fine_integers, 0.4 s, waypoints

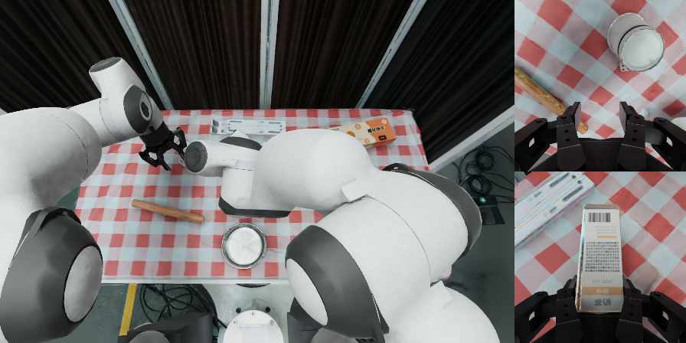R 548 -30 59, 34 -35 -87, -73 -68 -1, 41. L 530 196 132, -24 -21 -95, 61 -79 2, 44. Camera 167 -45 893, 39 -1 -92, -2 -100 0
54779,-2984,5931,26300,-11461,6903,4139,53014,19640,13187,28307,9583,-4453,4424

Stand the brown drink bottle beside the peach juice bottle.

53946,-7014,17833,28403,-12294,1797,190,55897,16067,5928,30078,8819,-650,4376
